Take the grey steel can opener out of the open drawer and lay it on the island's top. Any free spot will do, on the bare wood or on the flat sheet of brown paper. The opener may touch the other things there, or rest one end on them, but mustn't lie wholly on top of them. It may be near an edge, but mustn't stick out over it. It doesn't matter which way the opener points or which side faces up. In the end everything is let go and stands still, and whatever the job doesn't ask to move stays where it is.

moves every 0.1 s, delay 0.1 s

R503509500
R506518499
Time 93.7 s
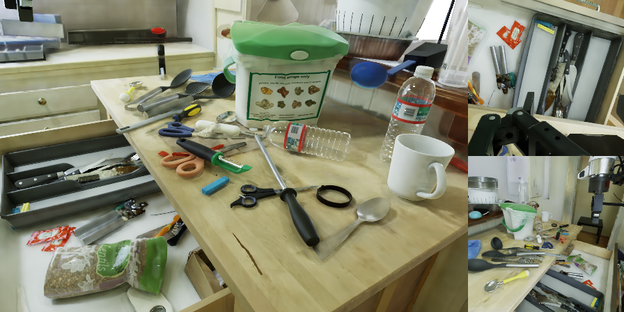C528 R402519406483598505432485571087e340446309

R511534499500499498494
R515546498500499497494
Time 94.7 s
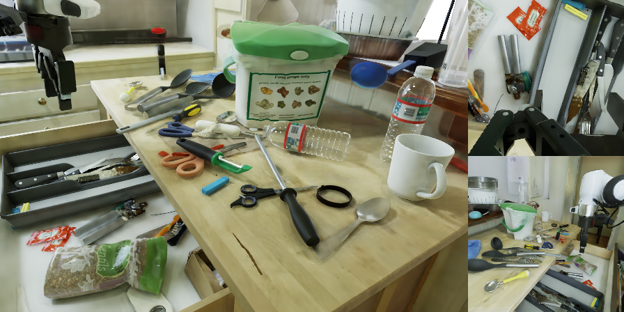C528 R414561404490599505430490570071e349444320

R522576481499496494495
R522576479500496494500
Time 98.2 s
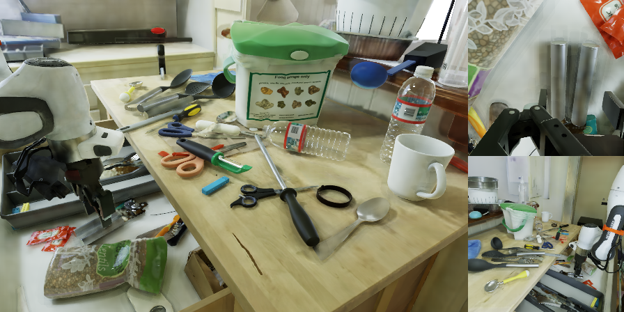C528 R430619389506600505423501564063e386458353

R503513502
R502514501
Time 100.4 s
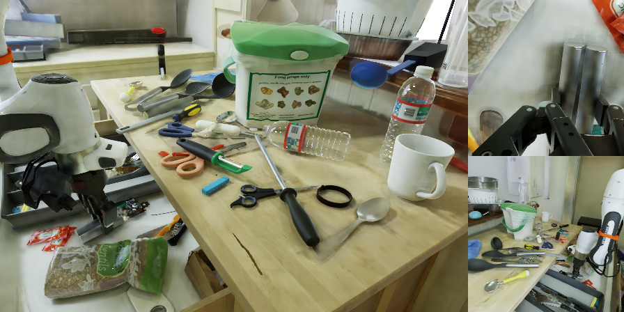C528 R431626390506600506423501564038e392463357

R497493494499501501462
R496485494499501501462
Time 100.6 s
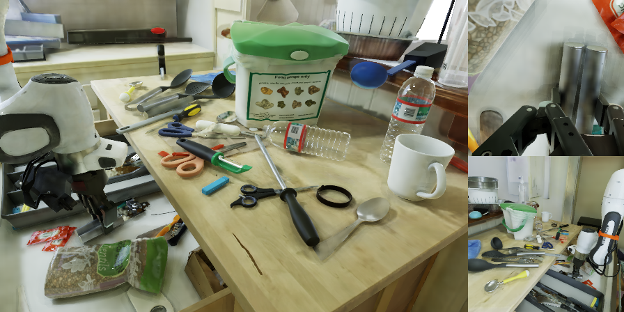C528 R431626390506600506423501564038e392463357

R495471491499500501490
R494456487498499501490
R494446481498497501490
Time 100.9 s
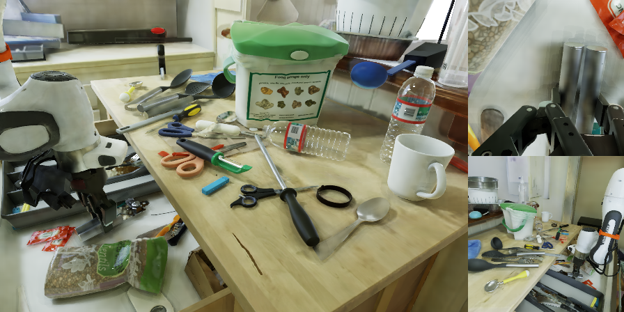C528 R431624390506600506423501564038e390461356

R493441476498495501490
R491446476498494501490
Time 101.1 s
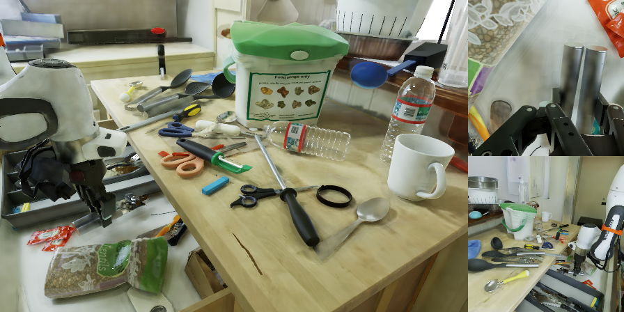C528 R431618388506600505422501562038e386457351

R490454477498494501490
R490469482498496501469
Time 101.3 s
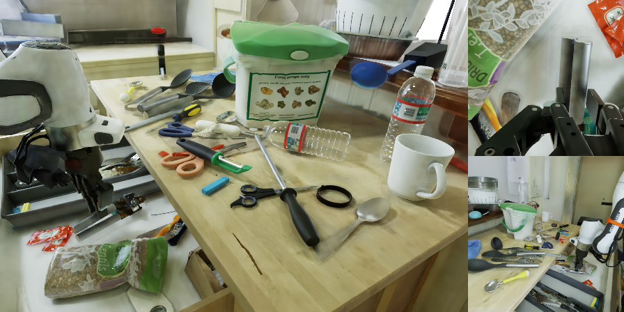C528 R432610386505600504420502560026e380452346

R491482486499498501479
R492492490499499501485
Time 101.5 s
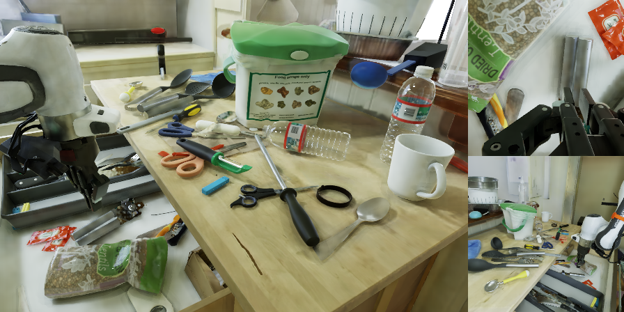C528 R431606384506600504419502558010e375450341

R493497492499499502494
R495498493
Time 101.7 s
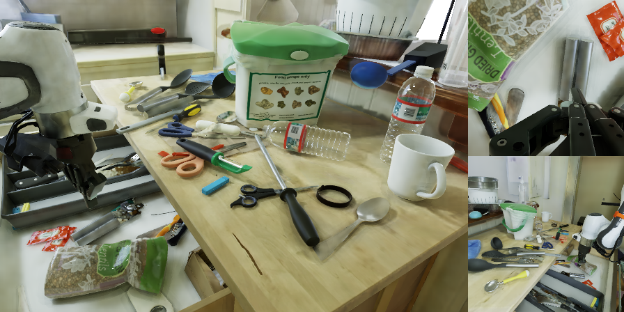C528 R430605383506600504418502558000e374449340

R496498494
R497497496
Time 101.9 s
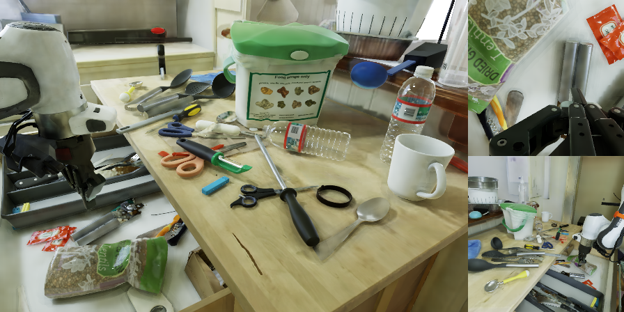C528 R430605382505600504418502557000e374449340

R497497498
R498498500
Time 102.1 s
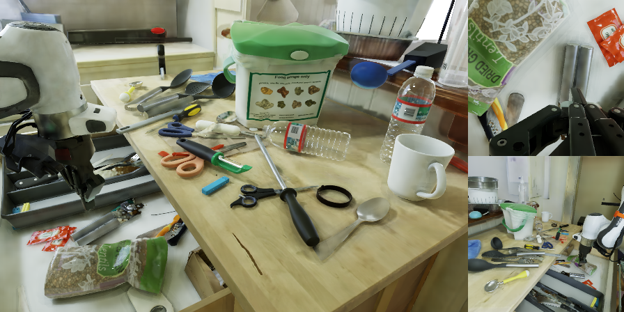C528 R430605382504600503418502557000e373449340

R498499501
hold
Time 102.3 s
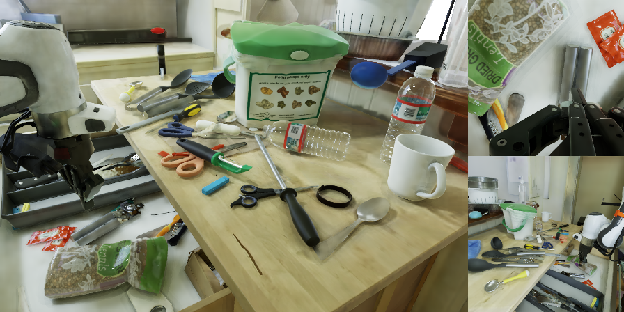C528 R429604381504600503418502557000e373448339

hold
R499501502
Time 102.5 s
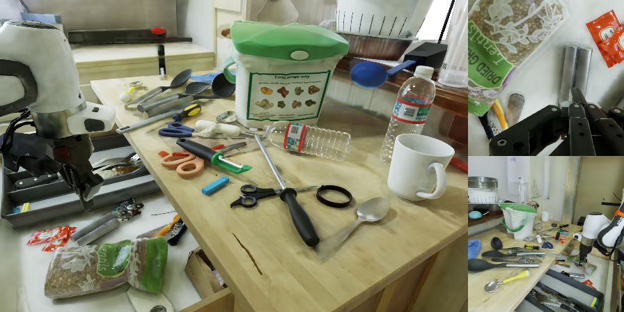C528 R429604381504600503418501557000e373448339

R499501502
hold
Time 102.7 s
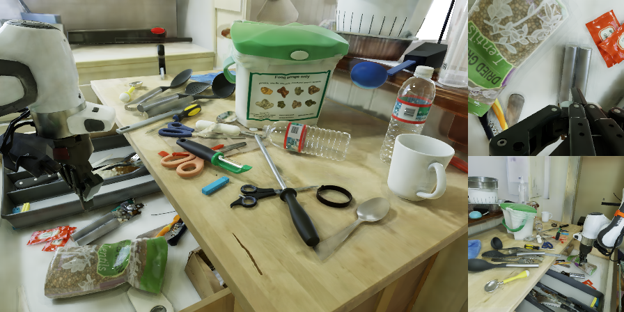C528 R429604381504600503418501557000e373448339

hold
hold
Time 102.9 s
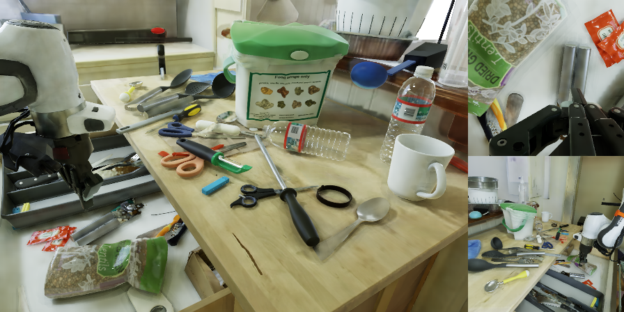C528 R429604382504600503418501557000e373448339

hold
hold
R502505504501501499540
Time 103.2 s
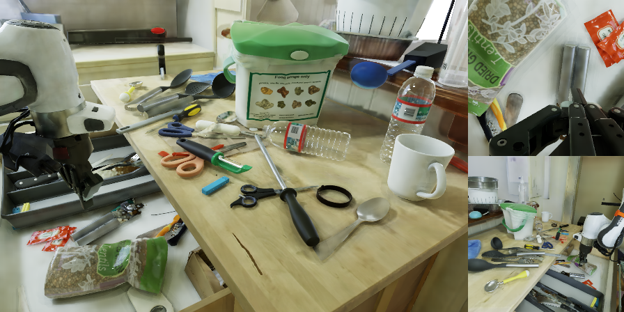C528 R429604382504600503418501557000e373448339

R502509508502502498540
R503516515503503496540
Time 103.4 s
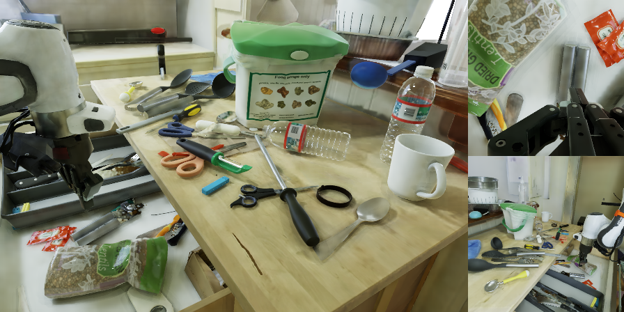C528 R429604382504600504418501558007e373448339

R505522520504503495540
R504522518503503496535
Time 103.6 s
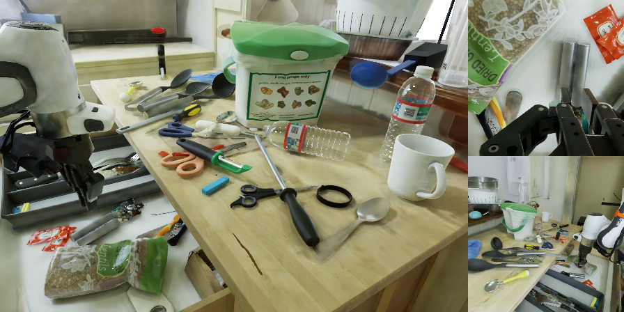C528 R429605383506600505419502558025e374449341

R503524517503504497527
R505522516503504497518
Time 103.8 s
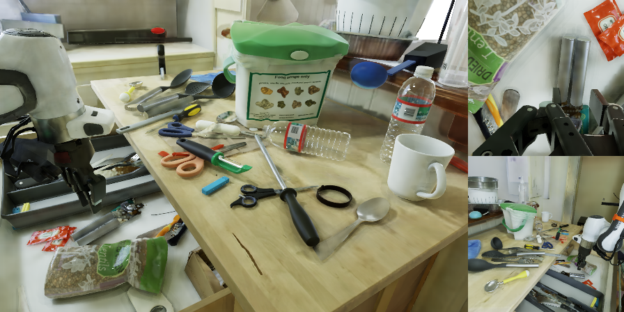C528 R429608385507600506419502558042e376450343

R506520517503504498509
R506519516502504498500
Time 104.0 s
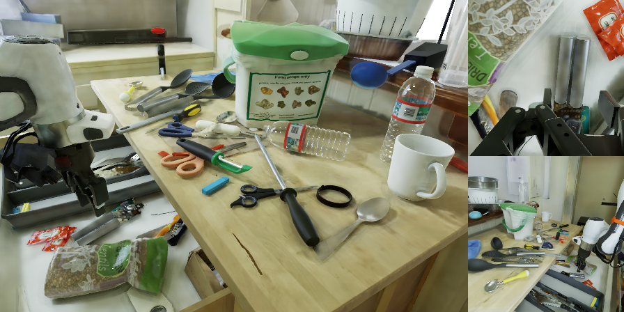C528 R429610386508599507419503559055e378452346

R506516515502503498500
R505515513502503499500
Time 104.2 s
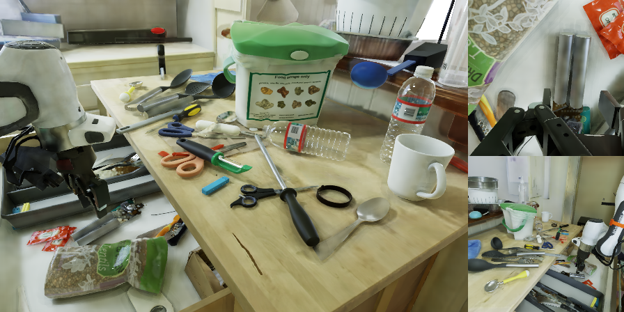C528 R430612387509599507420503559056e380453348

R505515512502503499500
R504515511502503499500
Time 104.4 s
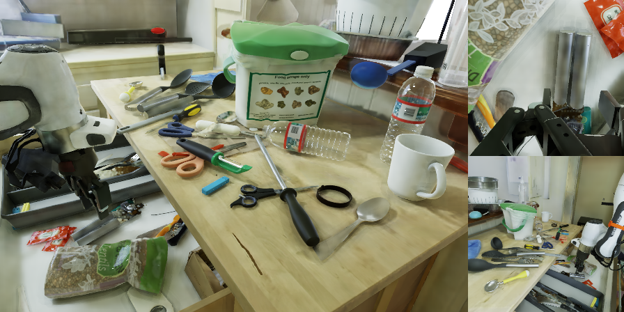C528 R430613387509599507420503560056e381454349

R504515511502503499500
R504513510502503499500
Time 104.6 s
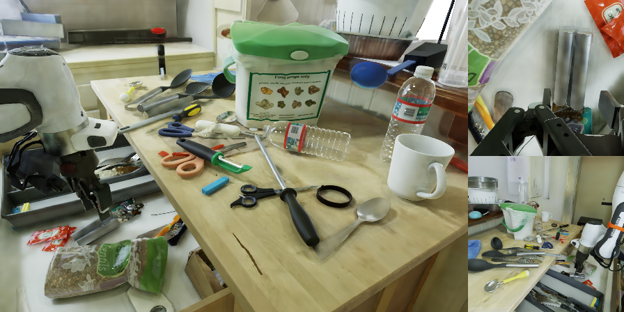C528 R430614388510599507420503560056e382455350

R504510510502503499500
R503508509502502499500
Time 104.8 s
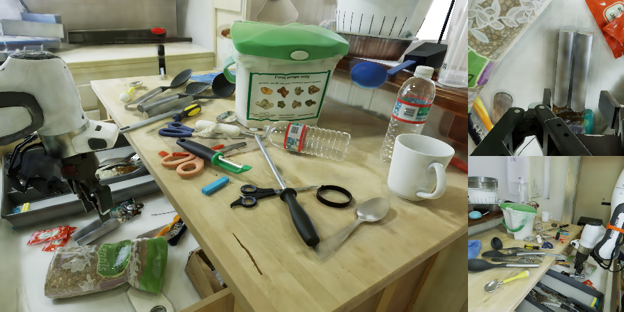C528 R430616388510599507420503560056e383455351

R503506509502502499500
R502505509502502500500
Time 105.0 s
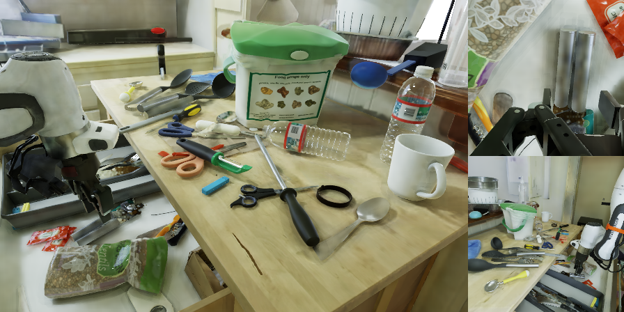C528 R431616388510599507420504560056e383456351

R502505509502502500500
R502505507
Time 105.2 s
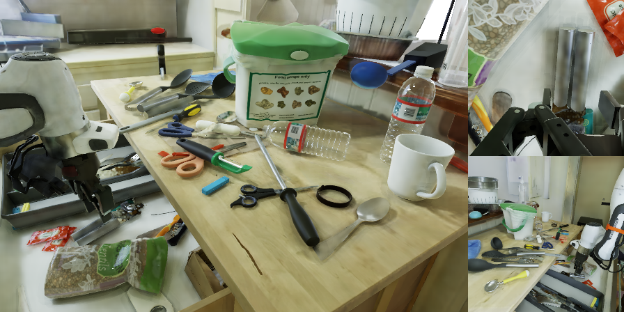C528 R430616389510599508420503560056e384456352

R503504503
R502503500
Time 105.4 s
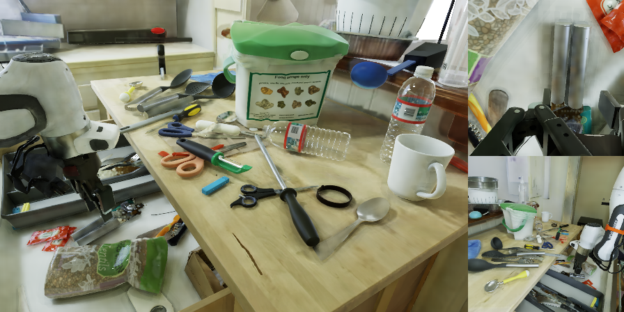C528 R431617390510599509421503561056e385457352

hold
hold
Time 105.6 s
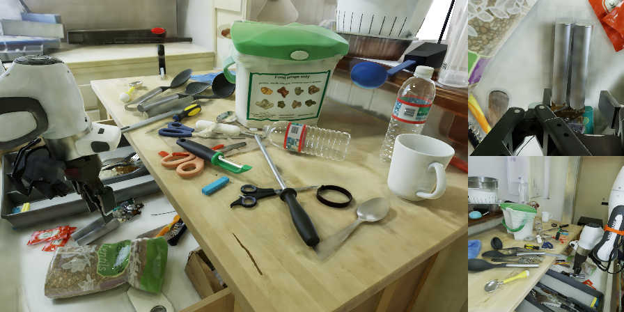C528 R431617390510599509421503562056e386457353

hold
hold
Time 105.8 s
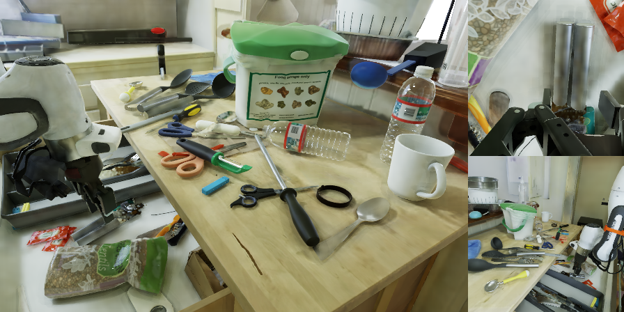C528 R431618390510599509421502562056e386457353

hold
hold
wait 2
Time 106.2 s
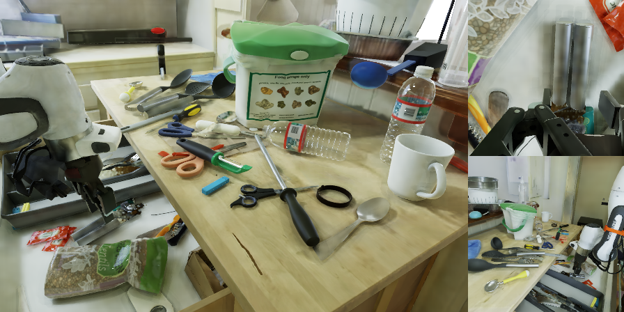C528 R431618390510599509421502562056e386457353

hold
hold
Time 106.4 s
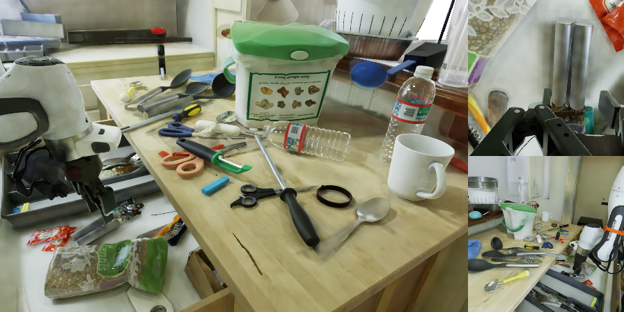C528 R431618391510599509421502561056e386457353

hold
hold
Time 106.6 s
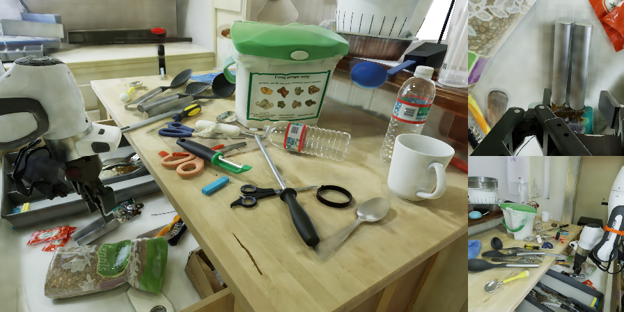C528 R431617391510599509421502561056e386457352

hold
hold
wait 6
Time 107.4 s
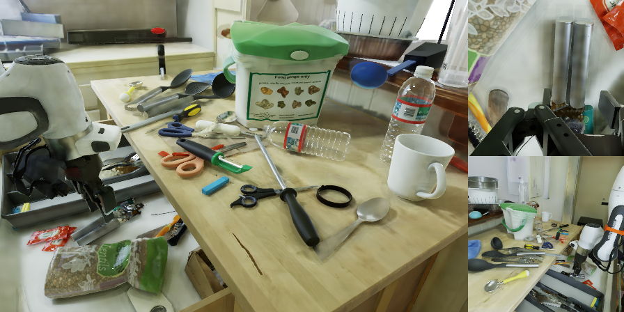C528 R431617391510599509421502561056e386457352

hold
hold
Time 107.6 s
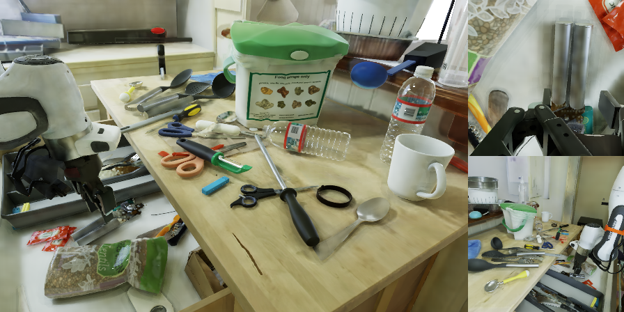C528 R431617390510599509421503561056e386457352

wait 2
R502503502
R503505503
R503506504
R504508505
R506510506
R506511506
R507514507
R507516507
R507516507
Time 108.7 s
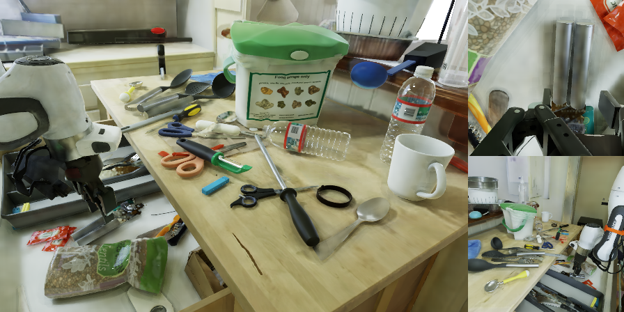C528 R431618391510599509421502561056e386458353

R506517507
R506518507
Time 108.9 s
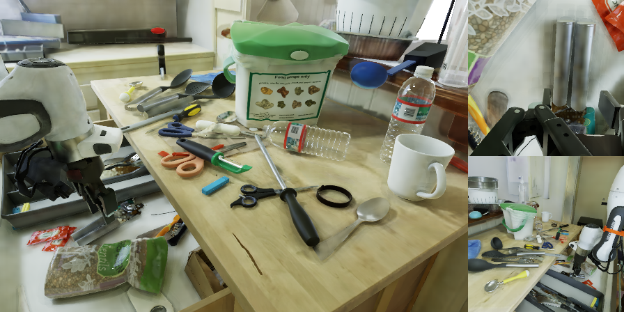C528 R431619391510599509421502561056e387458353

R506517506
R506518506
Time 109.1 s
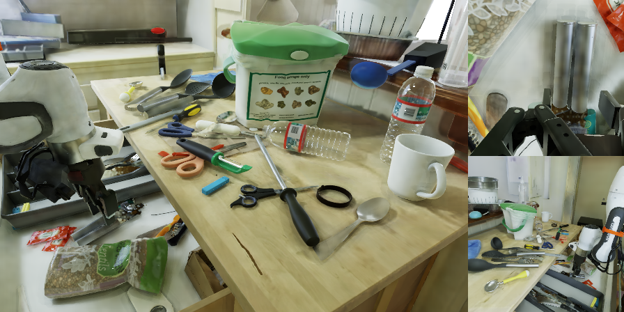C528 R432620391510599508421502561056e388459354

R506518506
R506517506
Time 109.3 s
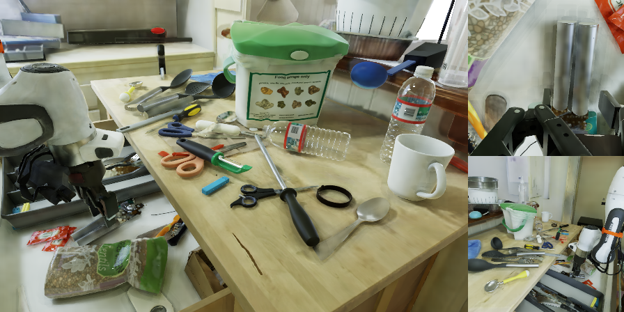C528 R432621391510599508421502561056e389460355

R505516506
R505515506
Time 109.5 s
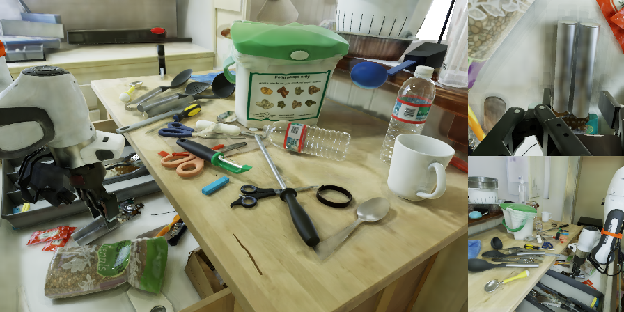C528 R432622391510599508421502561056e390461356

R505513506
R505511506
